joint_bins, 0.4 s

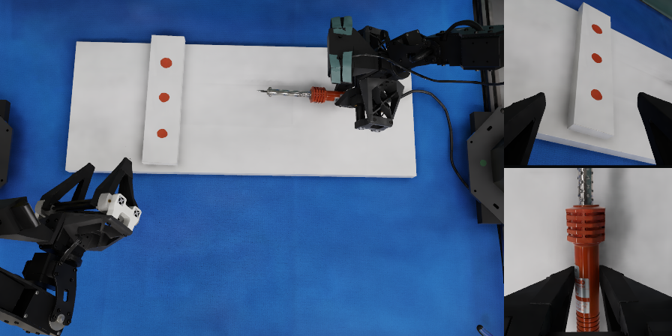R joints -27 -1 51 42 18 -63, 112 -156 40, 0 45 -90, 100 0 -1, 15. L joints -43 15 35 -126 -98 -2, -33 191 123, 93 -19 -32, 2 -85 53, 65. Camera -164 6 786, 20 -3 -98, 2 -100 3

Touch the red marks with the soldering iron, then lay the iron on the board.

128 127 129 133 127 123 129 128 128 128 128 128 128 255
